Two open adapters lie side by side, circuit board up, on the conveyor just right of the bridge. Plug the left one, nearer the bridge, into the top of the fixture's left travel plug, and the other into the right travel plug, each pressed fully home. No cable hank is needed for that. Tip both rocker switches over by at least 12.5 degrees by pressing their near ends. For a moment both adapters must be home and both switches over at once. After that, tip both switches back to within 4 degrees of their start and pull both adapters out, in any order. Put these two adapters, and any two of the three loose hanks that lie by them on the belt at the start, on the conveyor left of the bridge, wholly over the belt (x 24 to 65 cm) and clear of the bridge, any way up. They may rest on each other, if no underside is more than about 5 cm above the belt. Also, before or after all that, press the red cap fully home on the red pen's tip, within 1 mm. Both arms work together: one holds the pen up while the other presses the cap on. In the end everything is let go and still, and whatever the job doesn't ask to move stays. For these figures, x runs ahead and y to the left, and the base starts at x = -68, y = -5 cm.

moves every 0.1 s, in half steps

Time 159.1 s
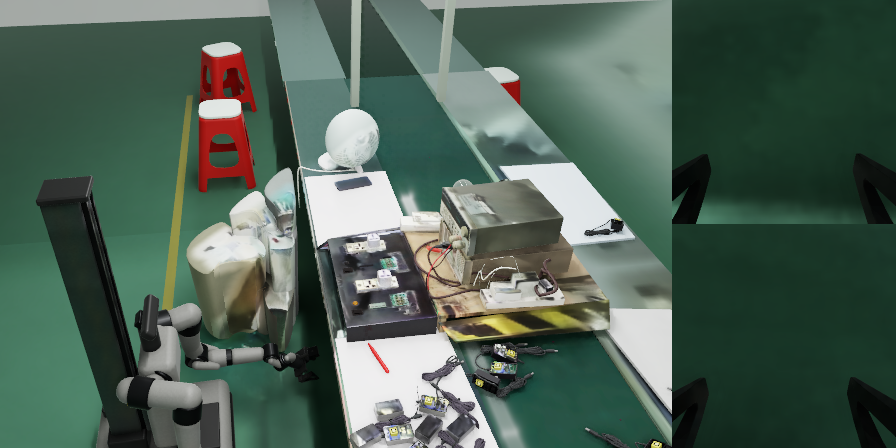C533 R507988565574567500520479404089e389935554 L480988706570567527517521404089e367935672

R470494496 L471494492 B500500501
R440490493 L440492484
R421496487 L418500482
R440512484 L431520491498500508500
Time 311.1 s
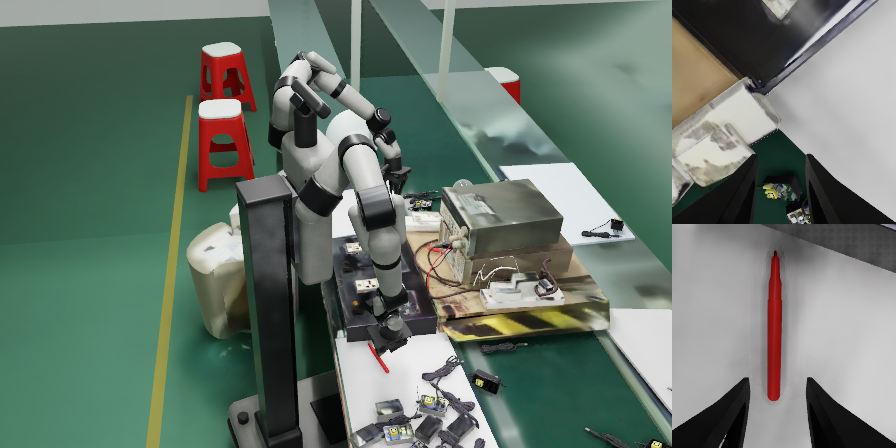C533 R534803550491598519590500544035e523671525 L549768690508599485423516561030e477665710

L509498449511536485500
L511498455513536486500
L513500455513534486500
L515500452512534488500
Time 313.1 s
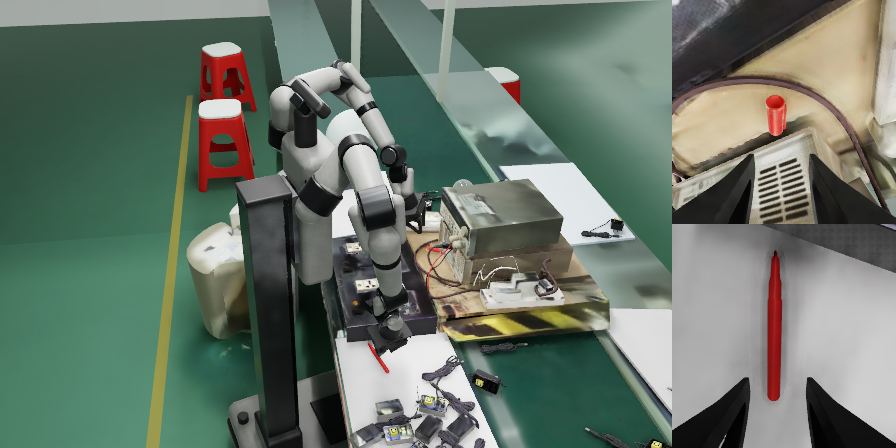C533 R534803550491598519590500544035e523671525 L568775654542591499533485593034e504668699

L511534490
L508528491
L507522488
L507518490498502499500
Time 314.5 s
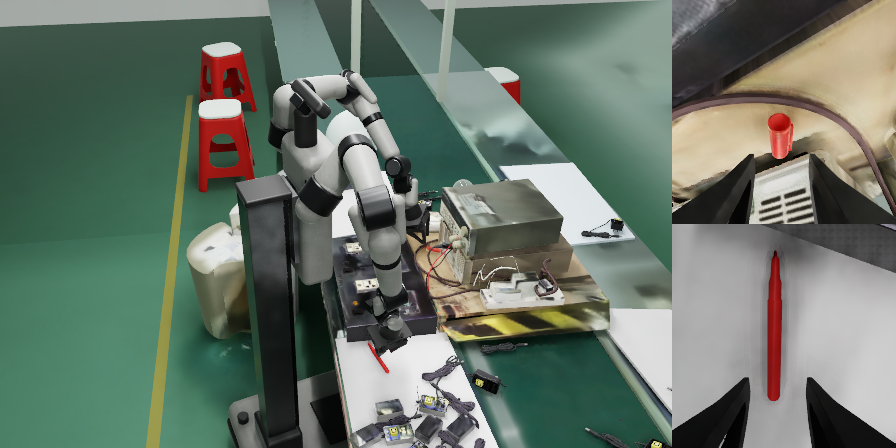C533 R534803550491598519590500544035e523671525 L571783652542591498534486593034e509675698

hold
hold
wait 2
R492512509 L507510499
R486524516500502500500 L514520497
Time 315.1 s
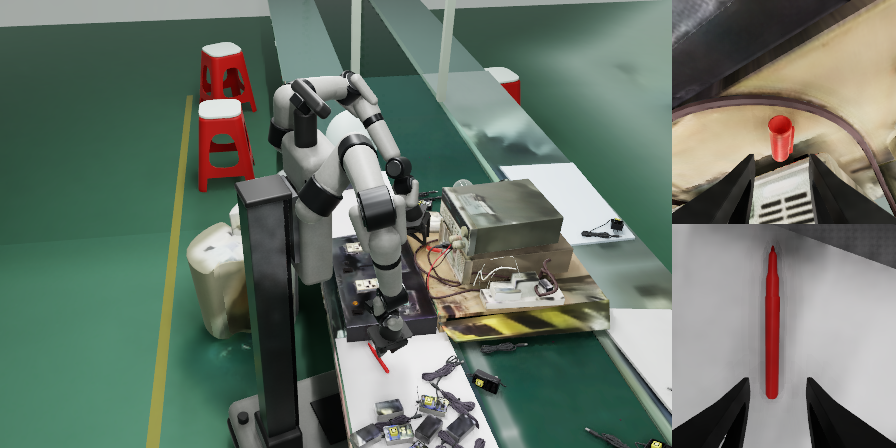C533 R534804550492598518590499543035e524671525 L572784652542591499534486593034e509676698

R479528523 L515524496
R480524520 L512518492
R486524511 L513516495
R489524506 L512518497
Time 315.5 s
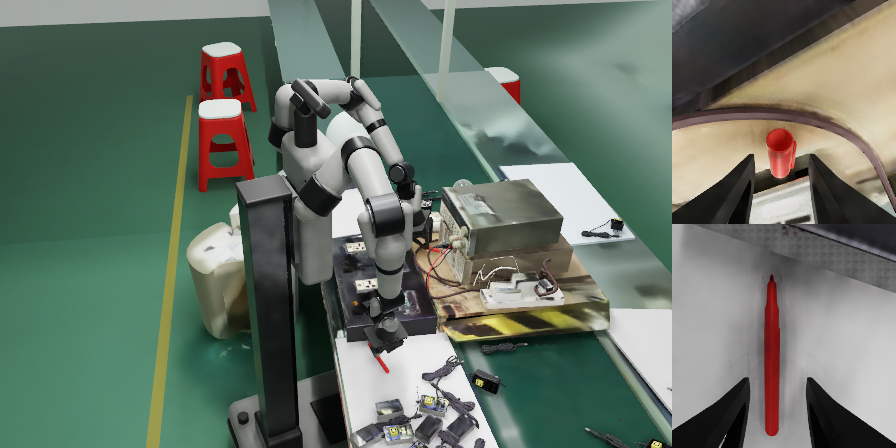C533 R532808554492598519590499543035e528676525 L574789652542591499534486593034e512680697

R491524500 L512518497
R496522500 L511518496
R499518502 L509514495
R499516502 L509514495
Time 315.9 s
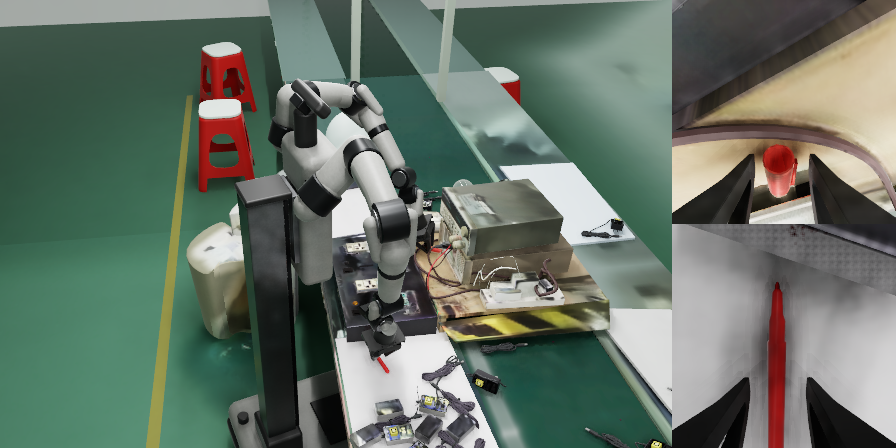C533 R531812555491598519590500543035e531680526 L576792652542591498534486593034e513683696

R498518499 L509512495
R497516501 L508508497
R497512501 L504502500
R498508499 L500496500
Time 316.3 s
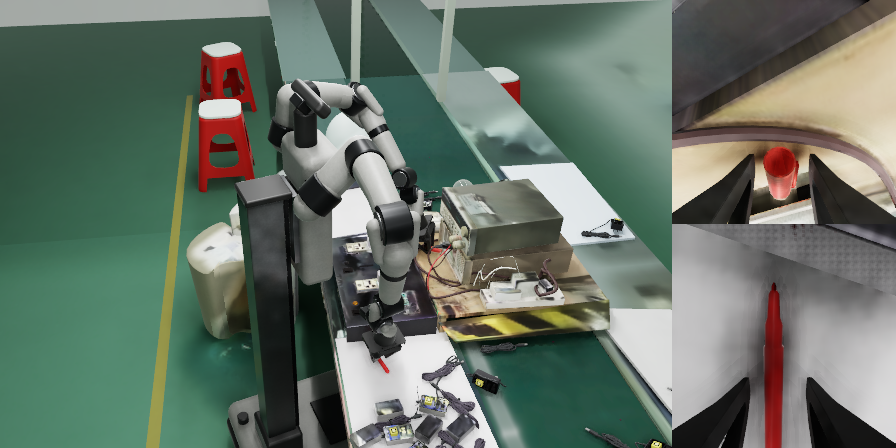C533 R531813555491598519590499543035e532681527 L576793652541591498534487593034e513683696

R498502499 L498490499
R499498497 L499488502
R499492497 L501494503
R499494497 L504500511
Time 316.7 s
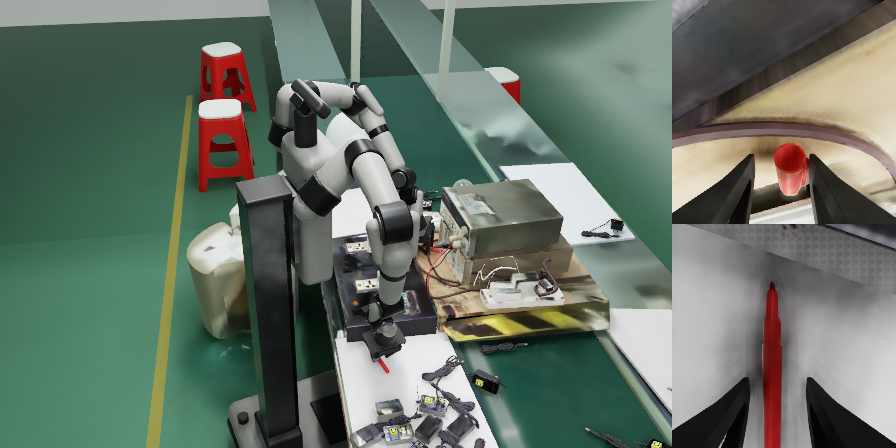C533 R532813555492598519590499543035e532681526 L575792650541591496535488593034e514683696

R498500499 L505502509
R495504498 L506502507
R495506498 L506502507
R492508499 L505504504
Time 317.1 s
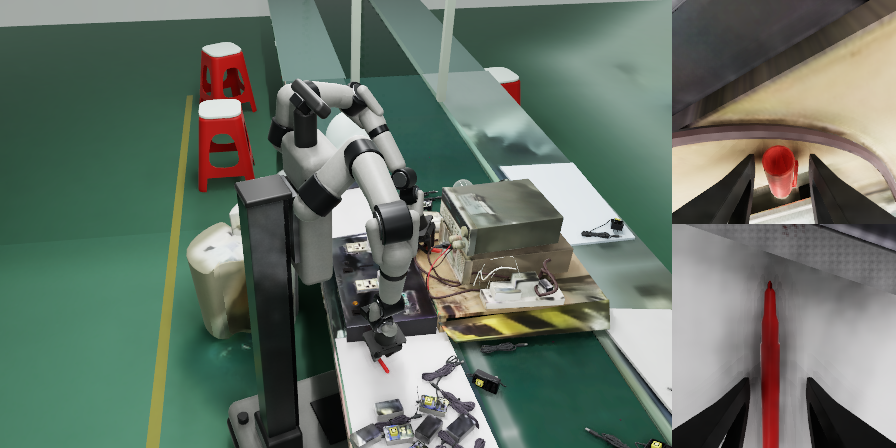C533 R531813555492598519590499543035e532681526 L576792652542591498534487593034e514683696

R494510499 L505506502
R500500500 L500500500
R500500500
R498500499 L500498500
R497498497
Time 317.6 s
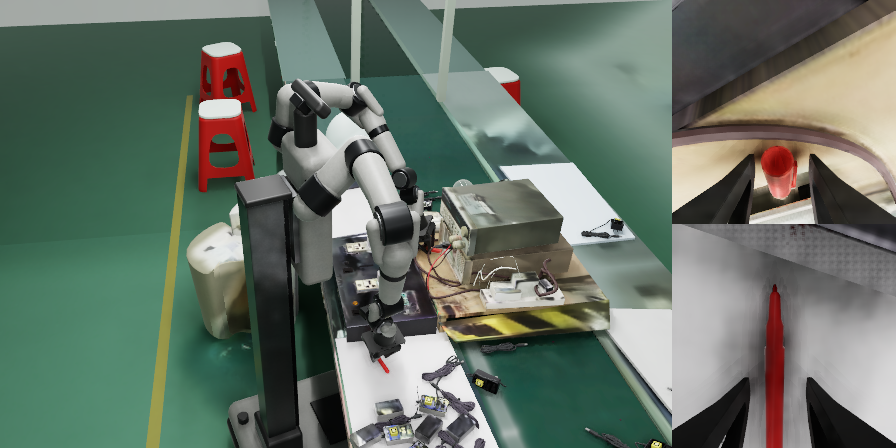C533 R531813555491598519590500543035e532681526 L576792652542591498534487593034e514683696

R497498497
hold
hold
hold
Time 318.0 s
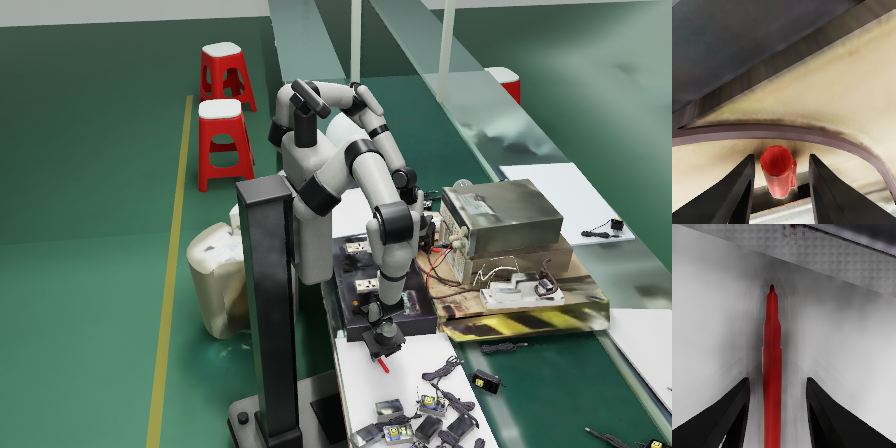C533 R531813556492598519590499543035e532681526 L576792652542591498534486593034e514683696

hold
hold
hold
R496500498500500500465 L500500500499500502467
R498504499500500500465 L502502501499500502467
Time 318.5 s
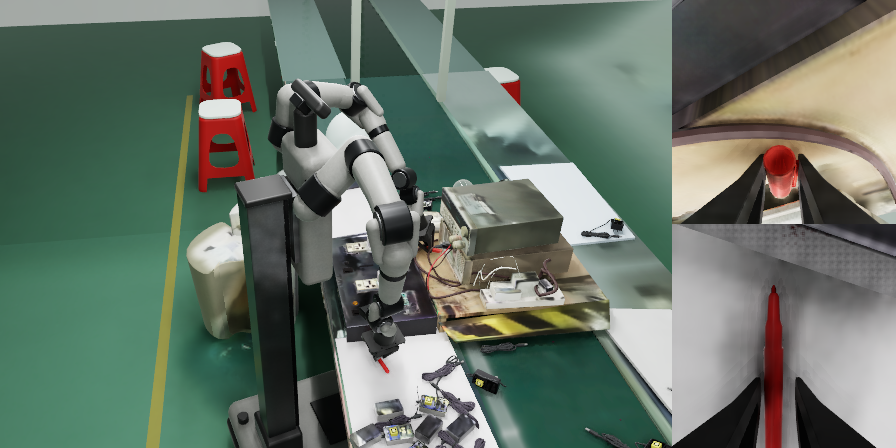C533 R531813556491598519590500543016e532681526 L576792652542591498534486593019e514683696

R500504500500500500479 L502502501500500500481
R500502500500500500492 L500502500500500500483
R500502500500500500491 L498502499499500502483
R503502499500500500491 L500502500499500502483
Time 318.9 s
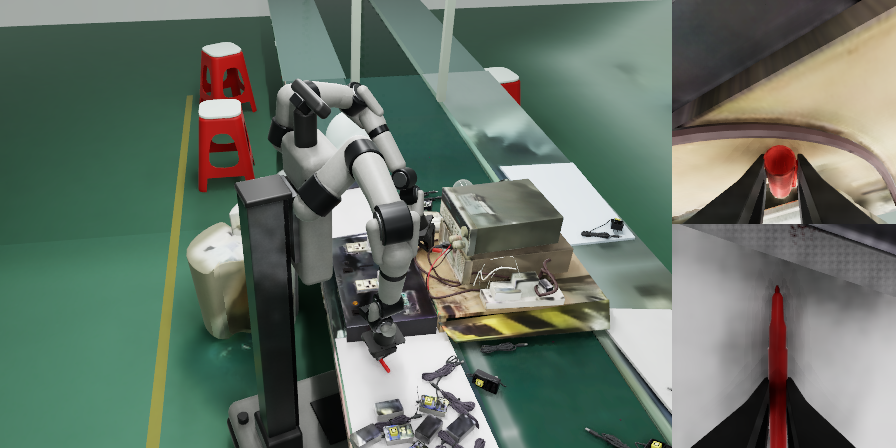C533 R531813555491598519590500543010e532681526 L576792652542591498534486593019e514684696

hold
R499504502 L501504498
R499508502 L499506497
R501510503 L499504497
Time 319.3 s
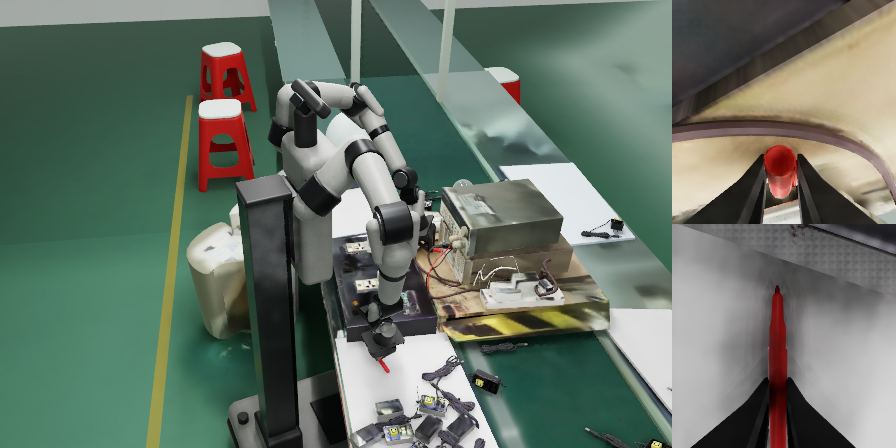C533 R530813555491598519590500543010e532681526 L577792652542591498534486593019e514684695

R500500500 L500500500
hold
R500498500
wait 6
R501488498 L492494503
R502480496 L484486506
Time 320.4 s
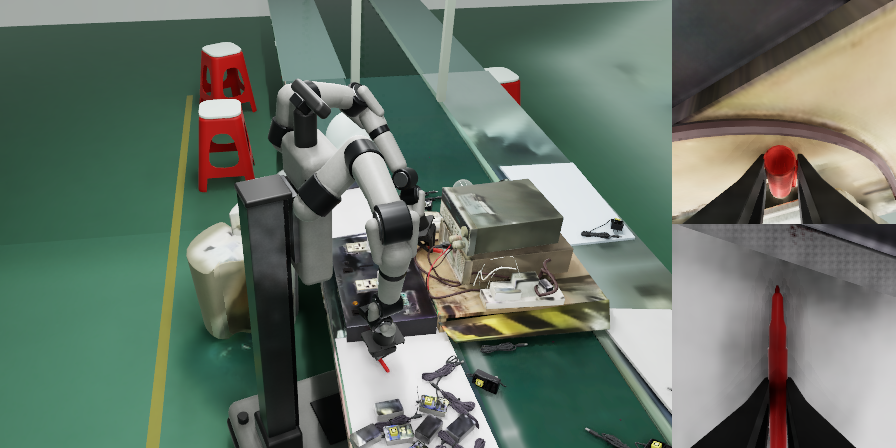C533 R531813555491598519590500543010e532681526 L577792651542591498534487593019e514684695

R504454491 L462452512
R506436487 L451424531
R510426487 L460430537499482506490
R513428486 L473452536498470514490
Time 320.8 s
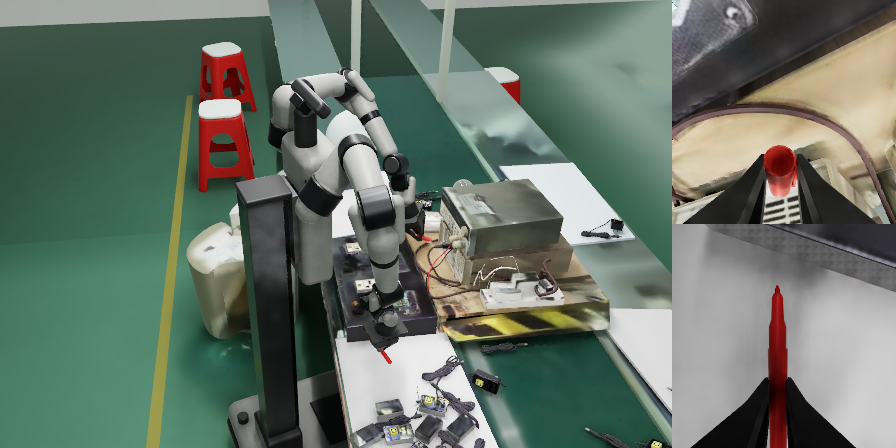C533 R531801553491598519590500543010e521669524 L567782653537593497530491595019e507673699

R513432499501494498491 L476470524496466520490
R514434508501490498491 L477472518495468522490
R519438526501476498491 L480472520493468521490
R523442536499466497491 L480474522493468521490
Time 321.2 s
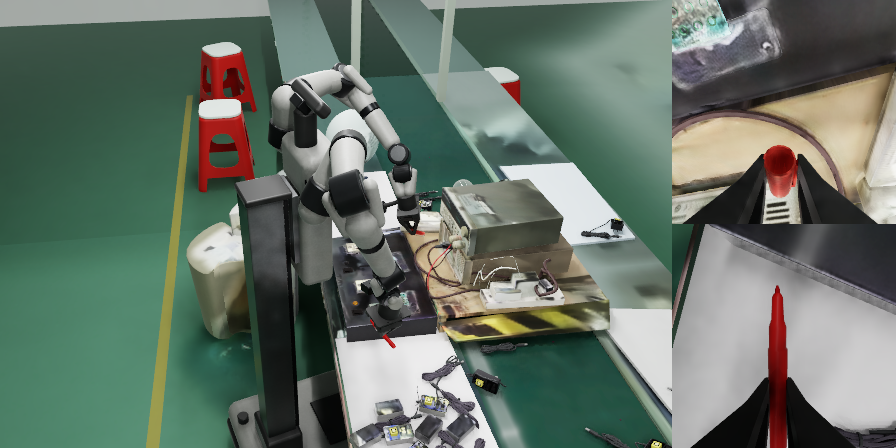C533 R533789556488598517585501553010e508661524 L561777655521598498510500600019e504670700

R532444547500462496491 L480476526496466520490
R526446551500462496491 L481476524497466521490
R525446548500460496491 L479474523495468522490
R524446550499460497491 L481474524495468522490
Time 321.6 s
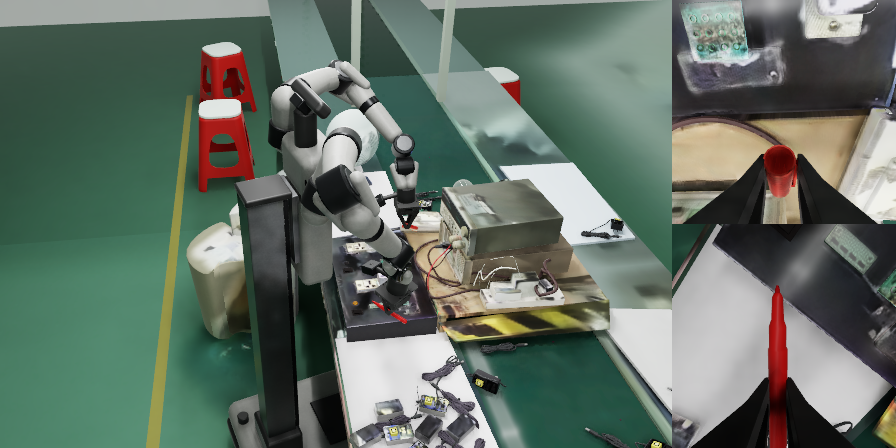C533 R538778566485598514567500574010e504659524 L555773657505600496488505599019e501668701

R527448549499462497491 L481476524496466520490
R523452552499460497491 L480476520496466520490
R521456553499458497491 L481476518495468522490
R519458556499458497491 L483478519497468523490
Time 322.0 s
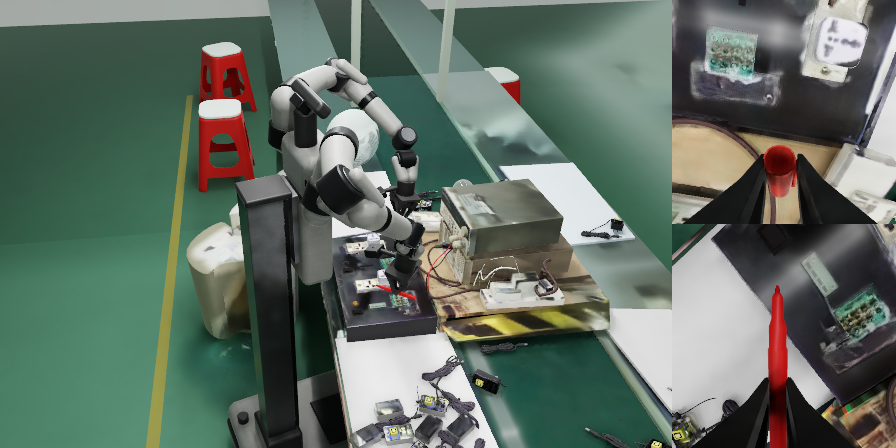C533 R541770574484598509549500587010e504659524 L551770659491599491468506595019e499667702

R517462556502462495491 L483480514495468522490
R514466557508464492491 L482480512495468522490
R512470558511466490491 L483482510495468522490
R514472557515468485491 L483484508495466522490
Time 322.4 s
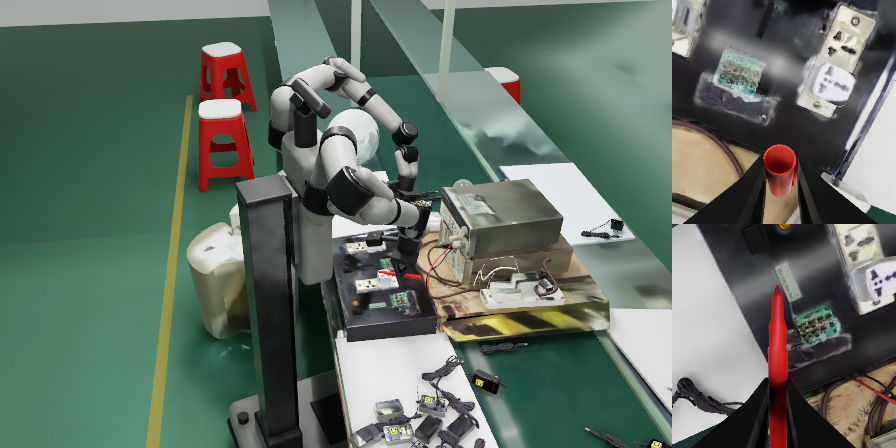C533 R545763585487599510525493597010e509660524 L547766659477595481446503584019e498667703

R513474560520470485491 L485488509494466524490
R514476558520472485491 L483490508493468525490
R510480561518472484491 L483494504491470525490
R506482562518470484491 L481496498489470526490e487520519
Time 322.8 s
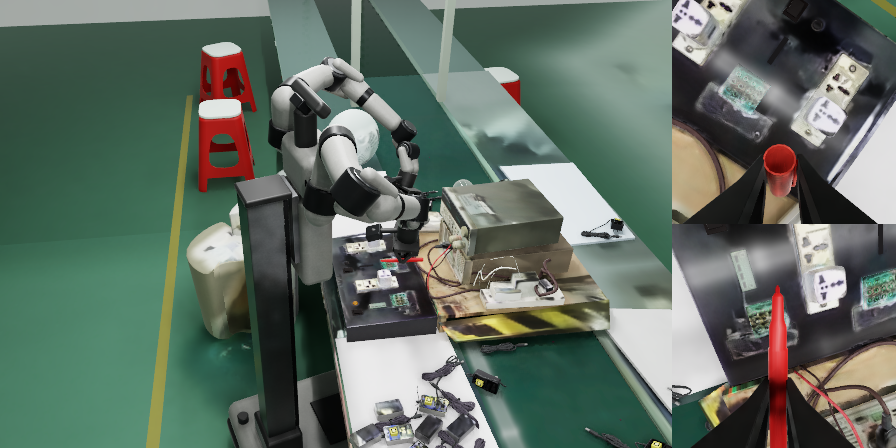C533 R547759596495598521506479598010e513661524 L544763658466589470430498571019e496668704

R506482562520470485491 L484496497489468526490e487522519
R507482560519470487491 L484498497489468526490
R506484562517470486491 L485498494488470527490
R506484562518470484491 L488498493488470527490
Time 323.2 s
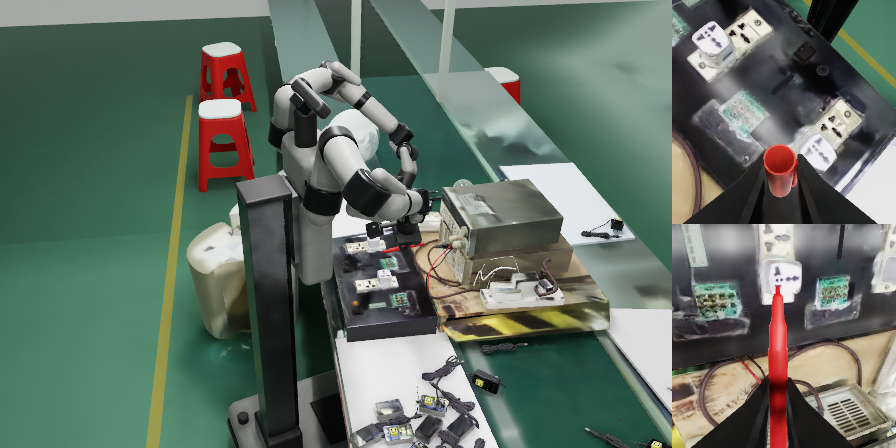C533 R548757608499595532485468593010e518662526 L541762656459579454418490556019e495671707

R506484562520472485491e532494523 L490500489489470526490
R506484562520472485491e532492527 L488500488489470526490
R514482558517470481491 L488502488488470527490
R518476564520470480491 L486504487488470527490
